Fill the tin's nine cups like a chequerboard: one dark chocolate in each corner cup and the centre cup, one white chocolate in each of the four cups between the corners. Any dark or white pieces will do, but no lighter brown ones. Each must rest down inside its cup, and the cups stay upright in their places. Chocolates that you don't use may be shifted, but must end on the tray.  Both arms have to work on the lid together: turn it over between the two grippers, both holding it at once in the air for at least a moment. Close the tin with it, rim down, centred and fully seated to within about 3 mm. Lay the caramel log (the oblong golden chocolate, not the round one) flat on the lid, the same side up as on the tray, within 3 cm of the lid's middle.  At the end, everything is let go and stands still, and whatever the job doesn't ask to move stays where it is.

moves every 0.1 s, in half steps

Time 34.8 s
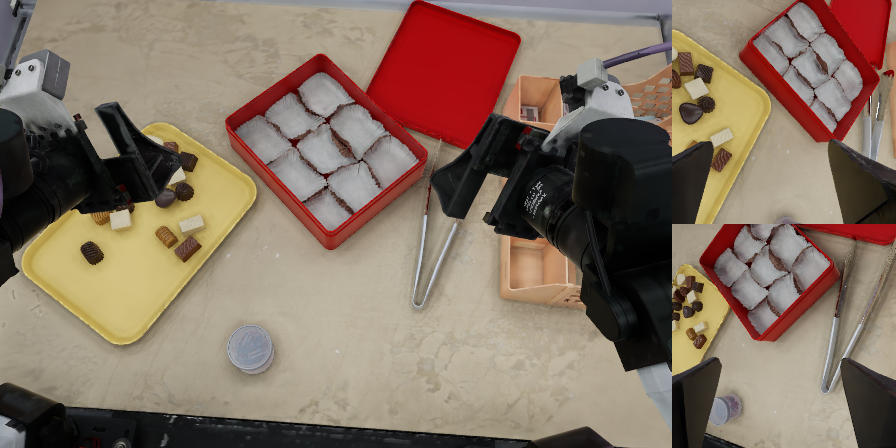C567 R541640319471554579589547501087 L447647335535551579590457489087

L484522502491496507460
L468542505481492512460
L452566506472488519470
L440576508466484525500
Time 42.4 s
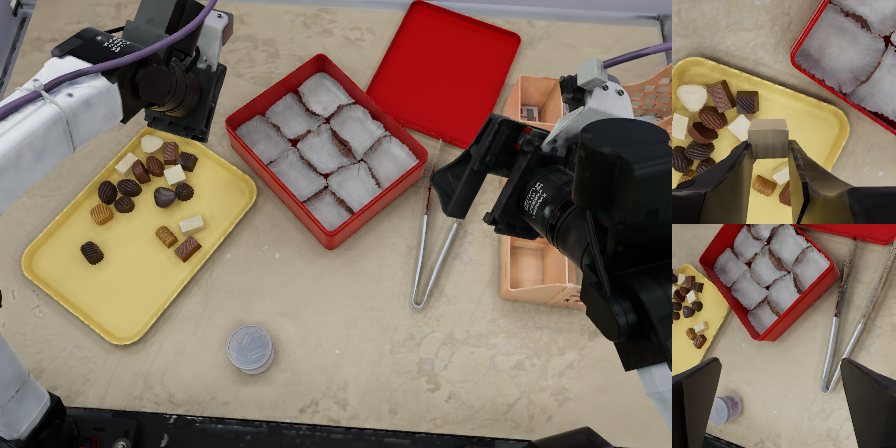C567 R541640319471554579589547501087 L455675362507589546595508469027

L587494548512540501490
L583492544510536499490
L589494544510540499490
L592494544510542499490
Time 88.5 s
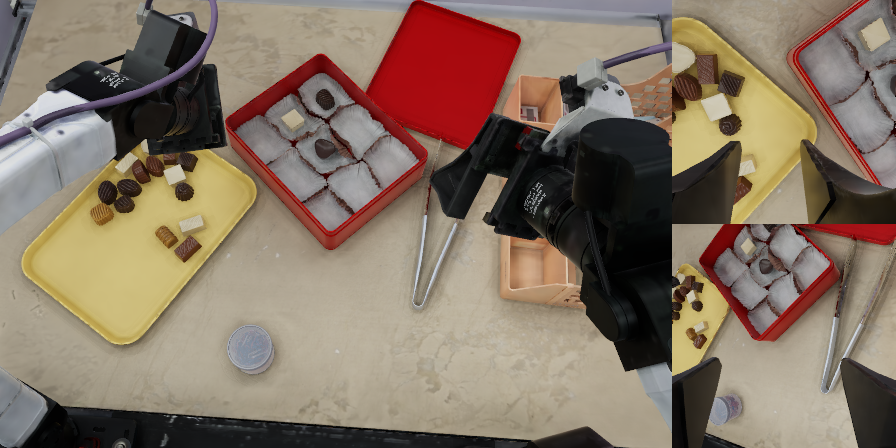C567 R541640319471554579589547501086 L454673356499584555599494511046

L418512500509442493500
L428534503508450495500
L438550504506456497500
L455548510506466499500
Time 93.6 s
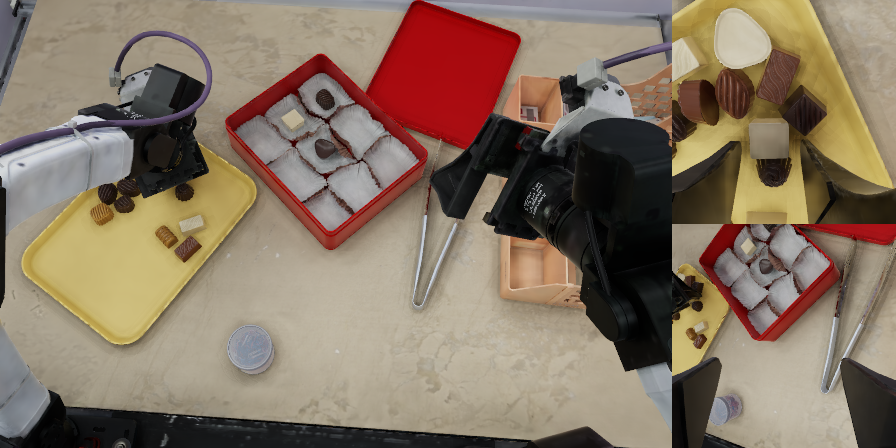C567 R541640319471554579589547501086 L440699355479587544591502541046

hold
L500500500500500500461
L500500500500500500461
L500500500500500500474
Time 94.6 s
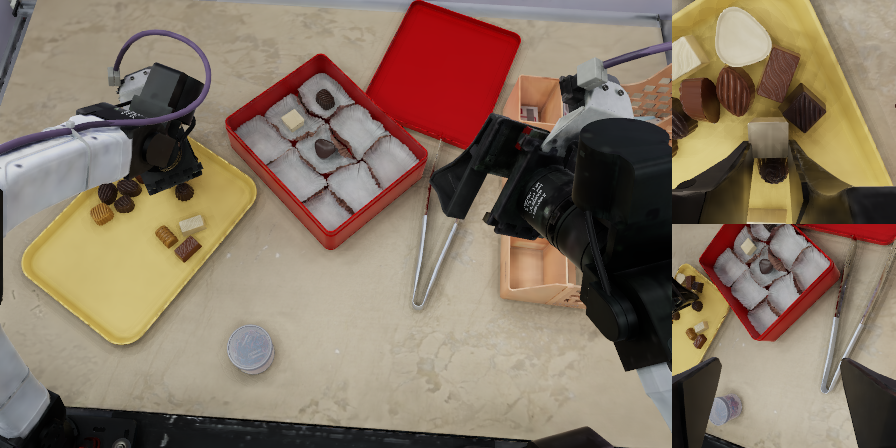C567 R541640319471554579589547501086 L441696355480587545591500541026

L515360505516508495490
L541368508512522497490
L564390514508534501490
L583436506503548506490
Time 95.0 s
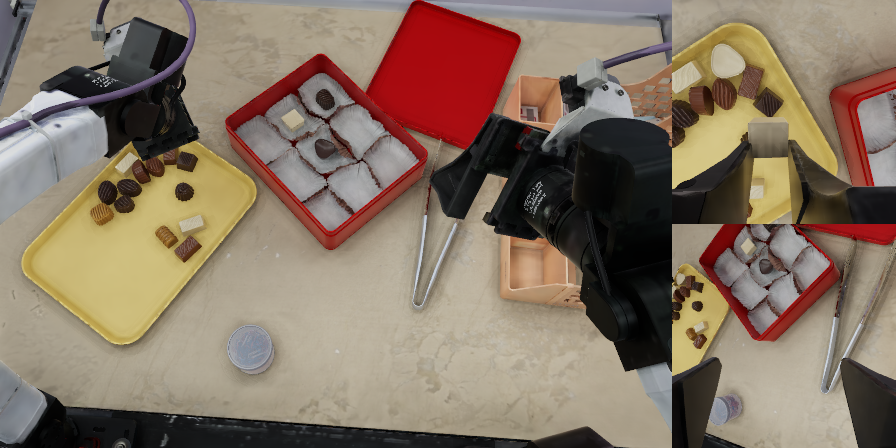C567 R541640319471554579589547501086 L446677360486583554594493535026

L595466501501556508490
L597490507501558508490
L595506511501558508490
L598506517503558508490
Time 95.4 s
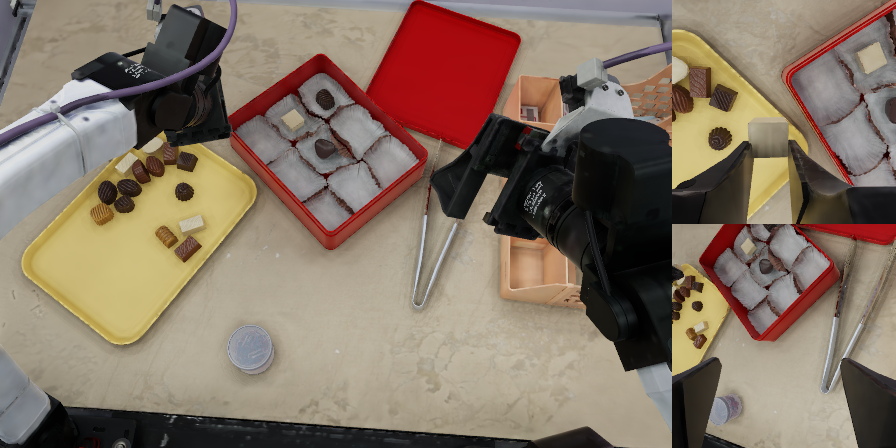C567 R541640319471554579589547501086 L459675361497583556599496511026

L605496524509558505490
L609488530512560503490
L611486532512560501490
L611488532512560501490
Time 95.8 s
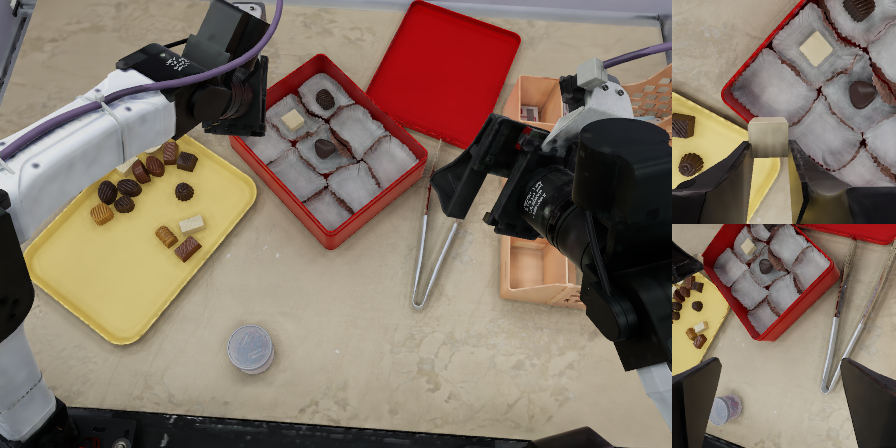C567 R541640319471554579589547501086 L473675365509582556599499486026

L613490531512560501490
L613490528512560501490
L615490525512562499490
L615490521512562499490
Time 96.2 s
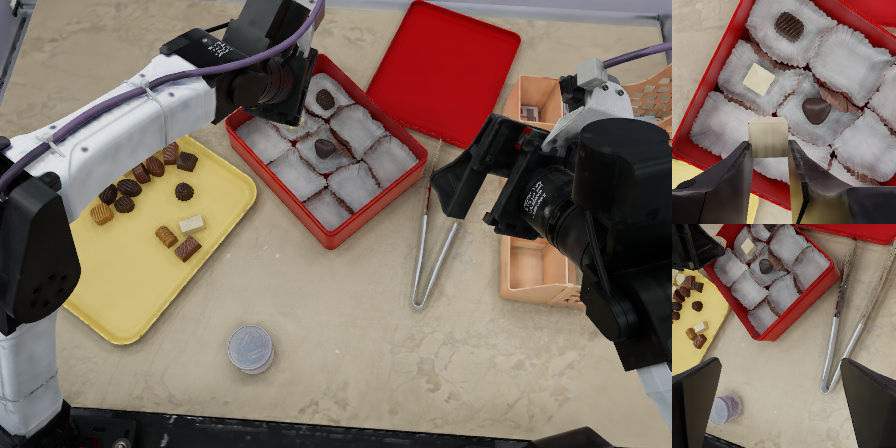C567 R541640319471554579589547501086 L487675371522581555593500462026

L612490520512562501490
L608494516510562503490
L601500509508558503490
L578502501504548504490
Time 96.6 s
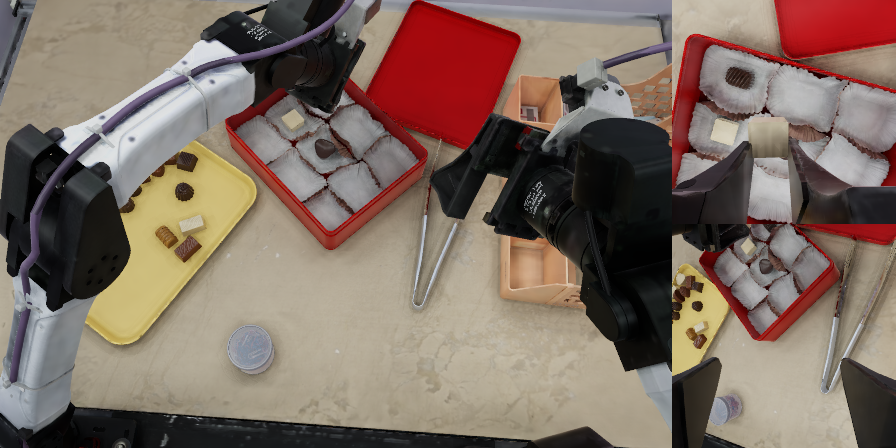C567 R541640319471554579589547501086 L502674376535578552581502441026

L564510494502542504490
L555512491500538504490
L552510493502534504490
L549512491500530504490
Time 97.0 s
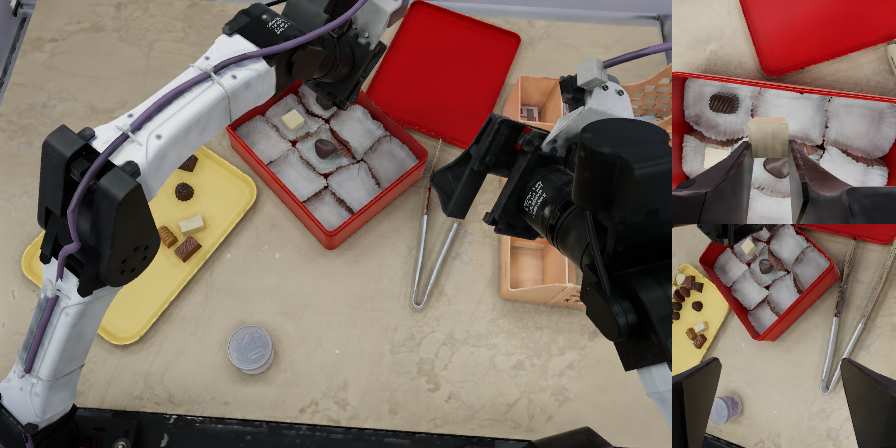C567 R541640319471554579589547501086 L507676378540578547573504432026

L539508486500524502490
L531510483500520502490
L524514482498516502490
L525514488500516500490
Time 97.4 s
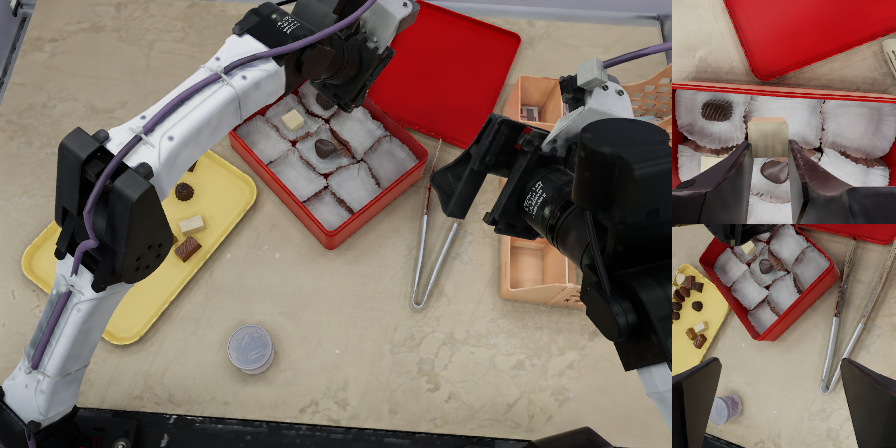C567 R541640319471554579589547501086 L510678377541580544569505428027

L527518489498514500490
L527520487498514500490
L527512489500514500490
L523506488500512498490
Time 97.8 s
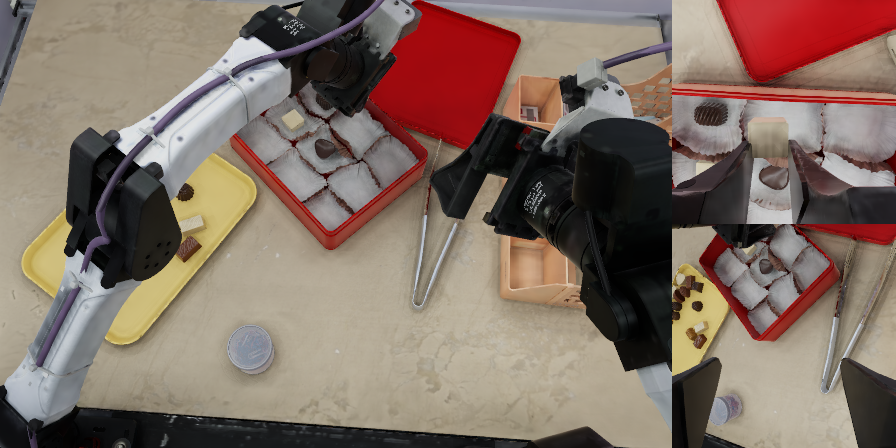C567 R541640319471554579589547501086 L510681377540581542568504427027

L523498488502512498490
L523494488502512496490
L523494488504510496490
L523494488504510496490
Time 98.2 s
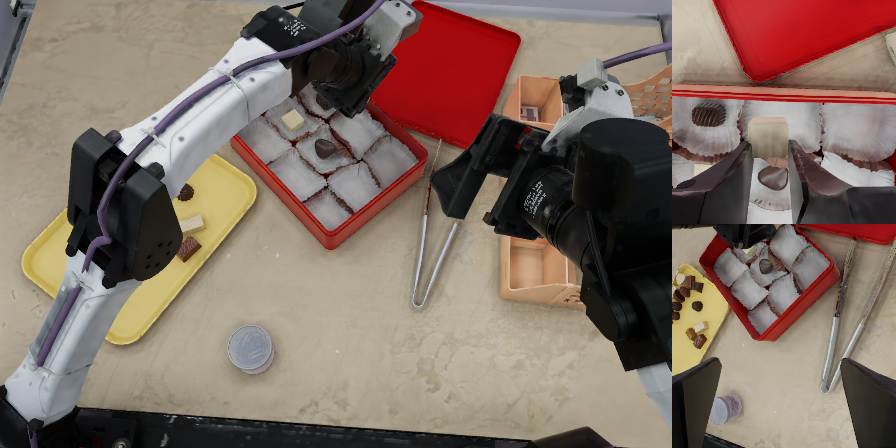C567 R541640319471554579589547501086 L511681377541581541567504426027

L521494490504510498490
L516496495502508498490
L508496499
L502496504
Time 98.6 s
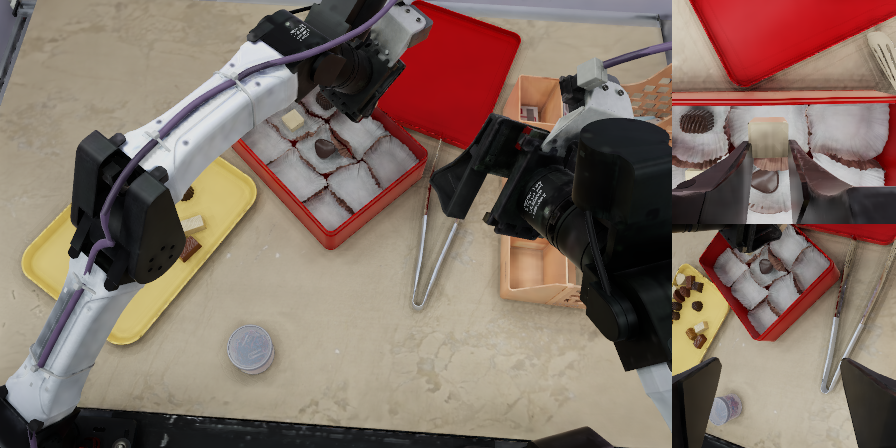C567 R541640319471554579589547501086 L514681375543581540563504423027

L499496506
L499496506
L499496506
L499496506
L499496506
L498498504
L498504502
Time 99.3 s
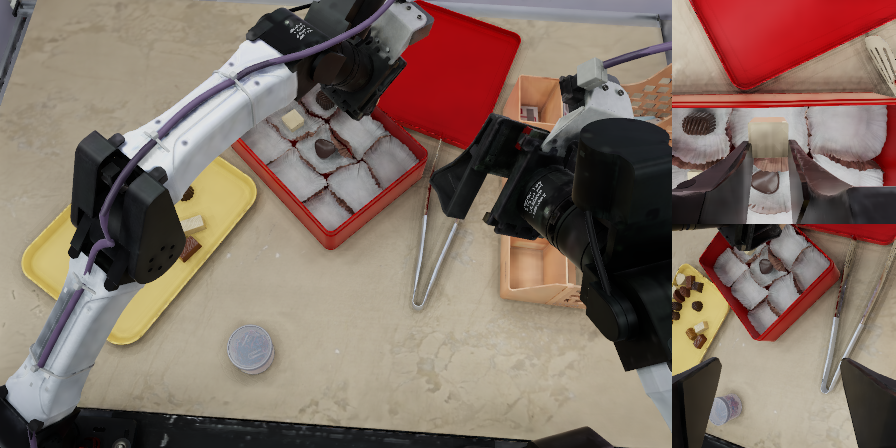C567 R541640319471554579589547501086 L514680375544580540563504423027

L498506500
L498504500
L498504500
L498504500
L500504500
L500504500
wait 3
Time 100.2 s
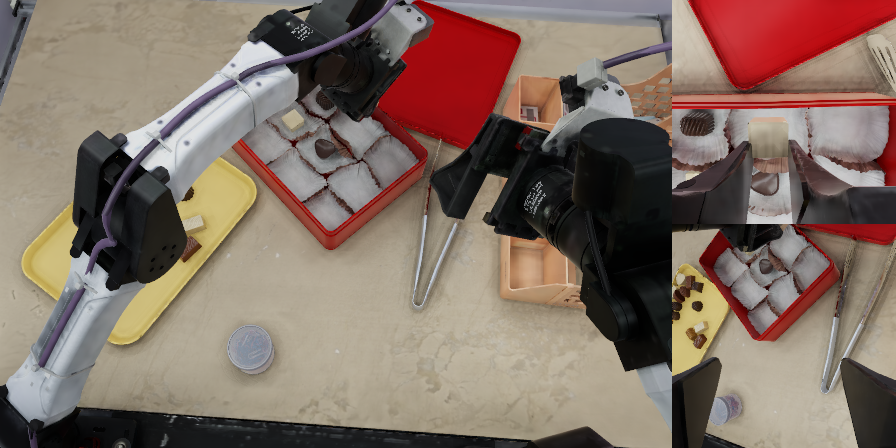C567 R541640319471554579589547501086 L514681375544581540563504423027

L498496500
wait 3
L498528496496498504490
L496550496493498507490
L496558496493498507490
L493570495491498509490
L493566495491498509490
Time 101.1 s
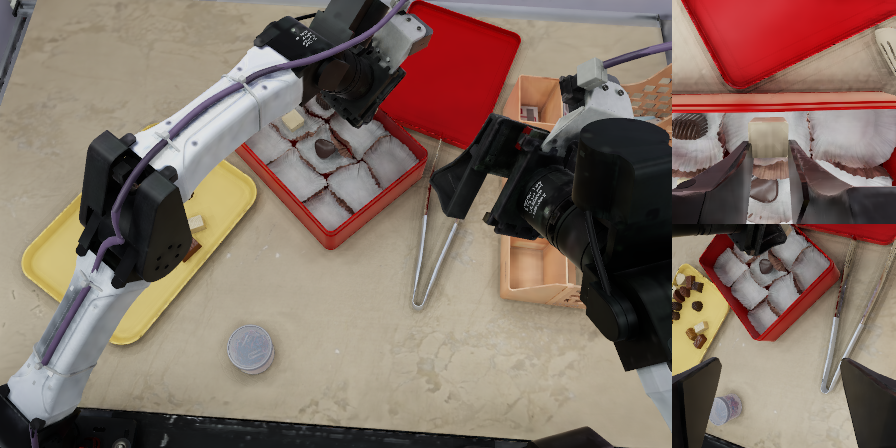C567 R541640319471554579589547501086 L514686375542583538563503423027

L493560495491498509490
L491558495493498507490
L491548495493498507490
L494530497496498504490
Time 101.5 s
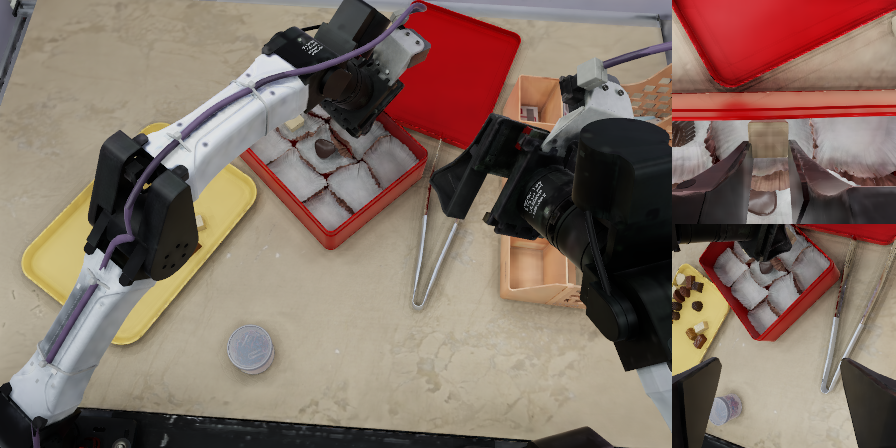C567 R541640319471554579589547501086 L513693374540585535563503422027

L494528497496498504490
L494534497494498505490
L493540495495498507490
L493544495495498507490
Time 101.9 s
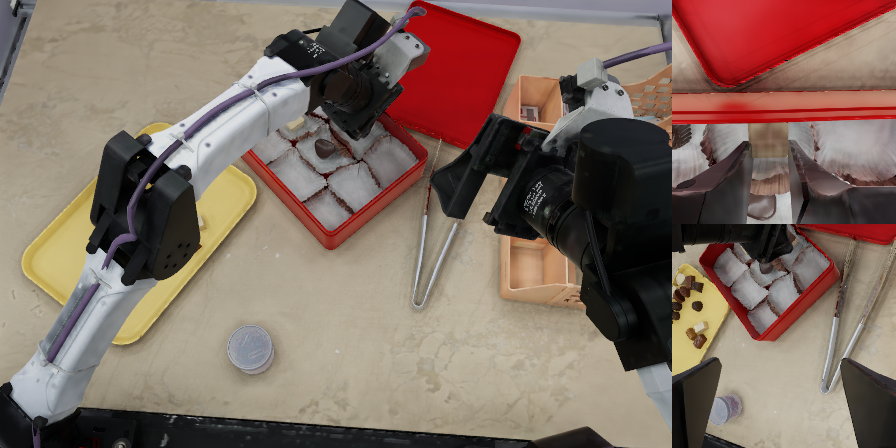C567 R541640319471554579589547501086 L513695374539586534563502422027

L493534495494498505490
L494522499
L494518499
L496516496
L496516496
L496516496
L496516496
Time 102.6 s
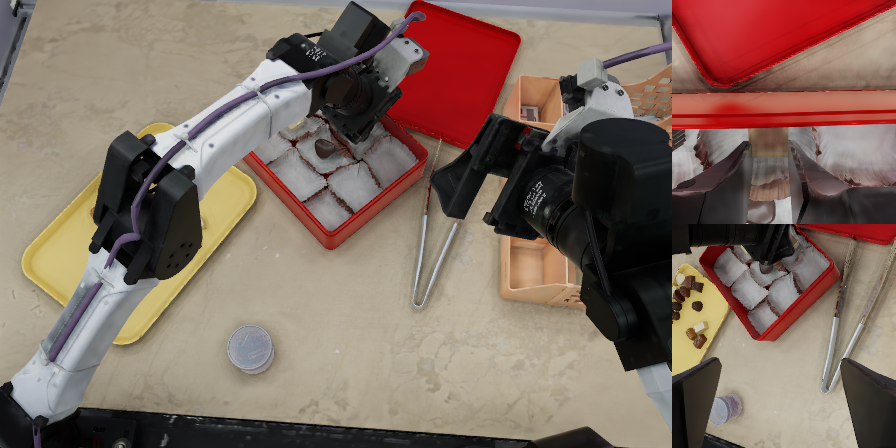C567 R541640319471554579589547501086 L513697374538586533563502423027

L496516498
L496514496
L496510496
L496506498
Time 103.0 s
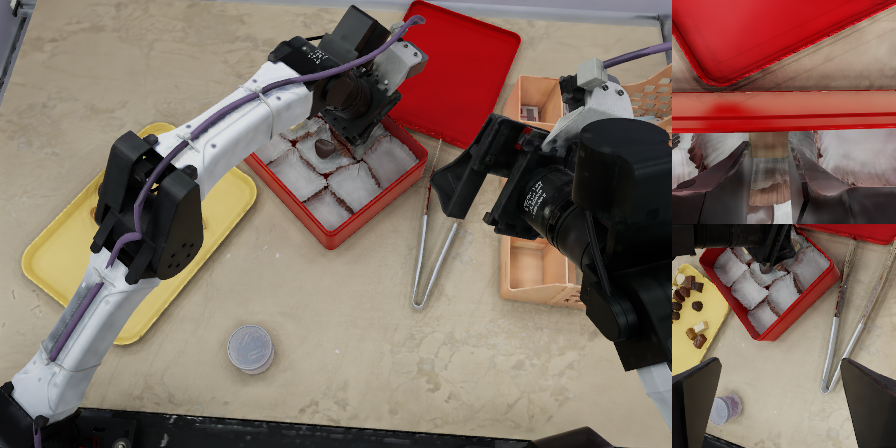C567 R541640319471554579589547501086 L513699373537587533564502423027

hold
hold
hold
L500498500502500500514
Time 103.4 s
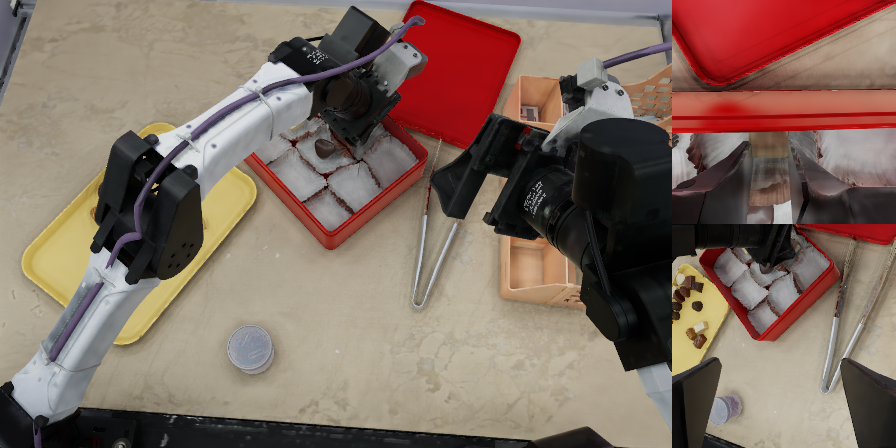C567 R541640319471554579589547501086 L513699373537587532564502423027

L500498500502500500506
L500498500500502500505
L500490502
L500490500
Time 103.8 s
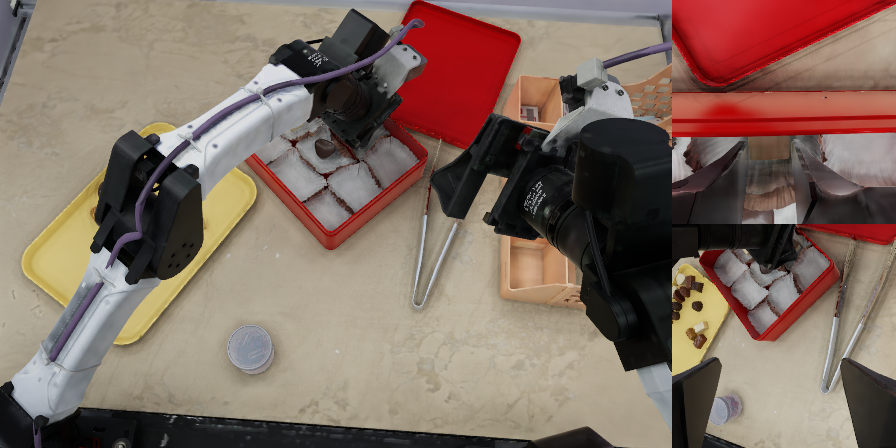C567 R541640319471554579589547501086 L512700373537587533564502423032

L502490500
L502490500
L502458502506500495500
L504426504511500491500
L507386505517500486500
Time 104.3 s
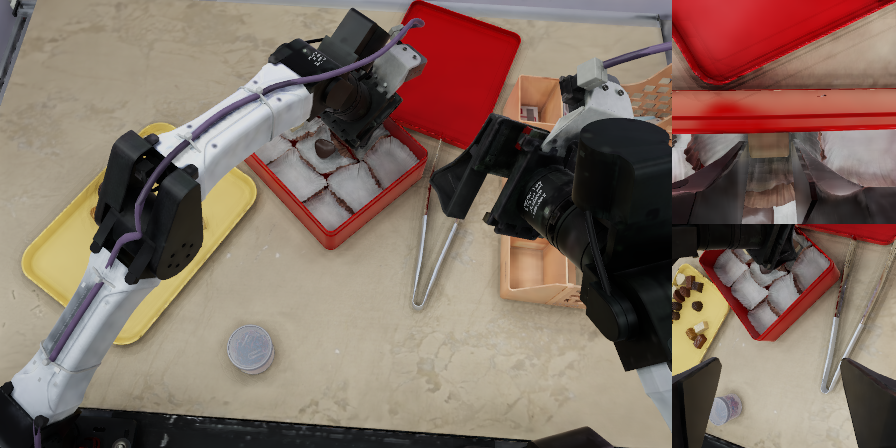C567 R541640319471554579589547501086 L512699373537587532564502423032

L507346509522500482500
L509358513522500482500
L488358505522500482500
L470372497521500484500
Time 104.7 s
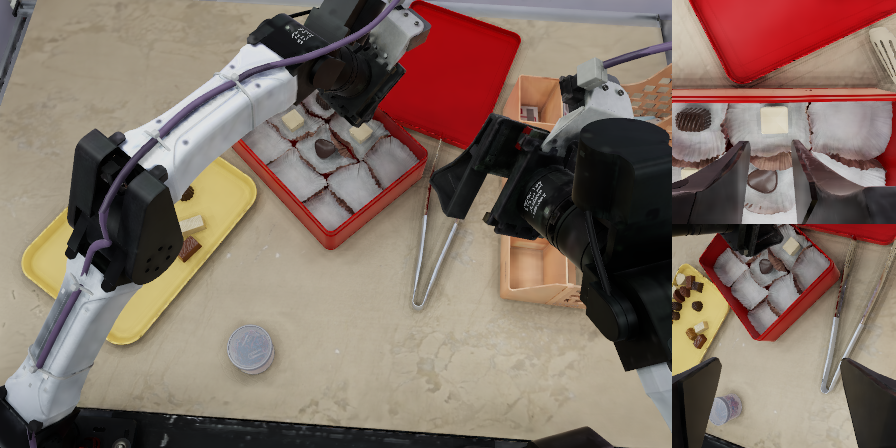C567 R541640319471554579589547501086 L512681374543581539564503423032

L442404483515500491509
L428418485517500490509
L425436491517500490507
L421456491513500493500
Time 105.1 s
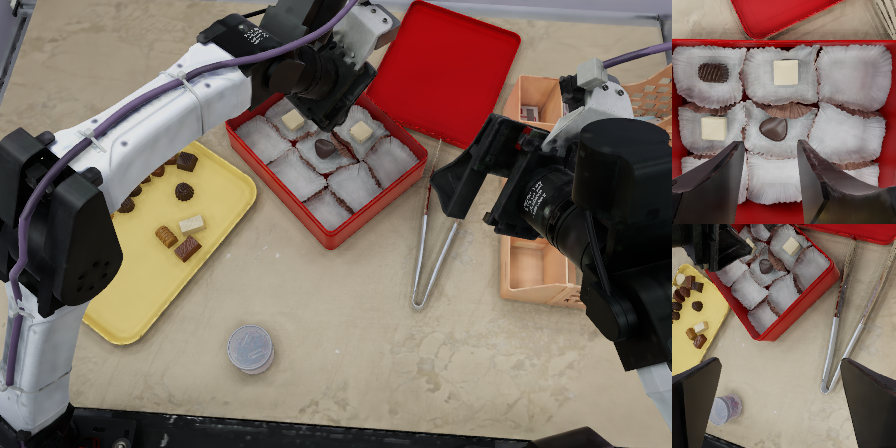C567 R541640319471554579589547501086 L501673369542580542565505424041

L425468491513502493500
L430476484512504495500
L428478479510506495500
L428472481511506493500
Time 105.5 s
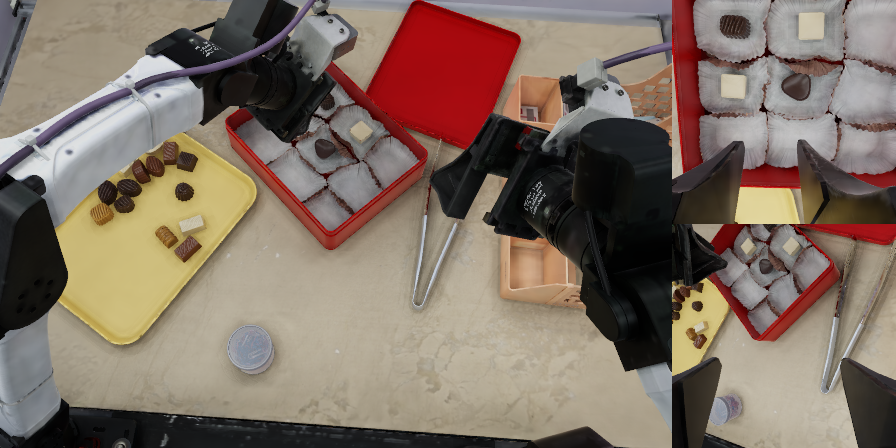C567 R541640319471554579589547501086 L487674365540581543566507425041

L428474481511506493500
L426476479510504495500
L426478477510506495500
L429484477508506495500
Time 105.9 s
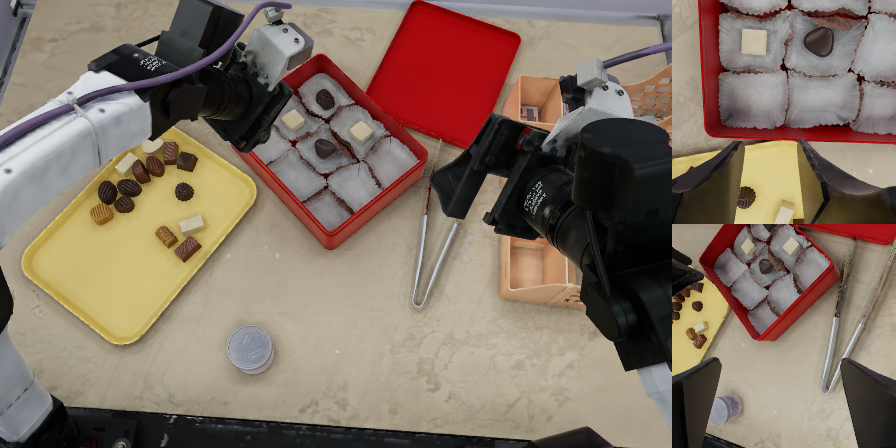C567 R541640319471554579589547501086 L474672361539581544567508426041

L425488473508506497500
L423490473508506497500
L427492473508506497500
L425496471508508497500
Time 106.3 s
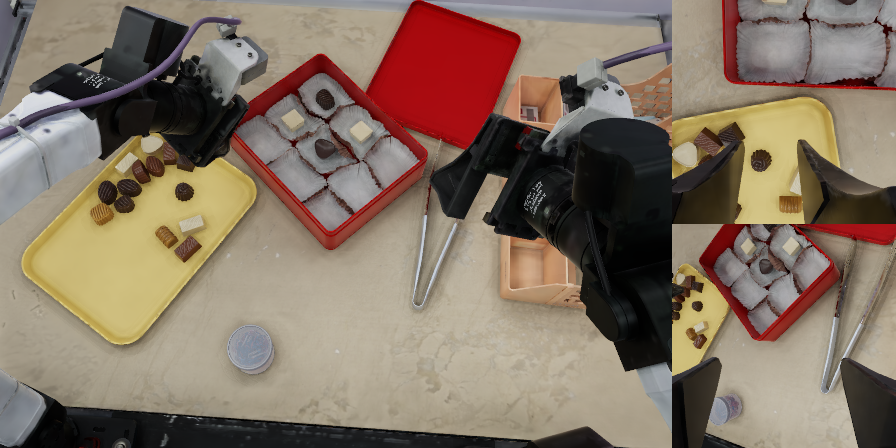C567 R541640319471554579589547501086 L462673357538581545567509426041

L427502473506508497500
L429508471506508497500
L441530475504508498500
L456552478502508498500
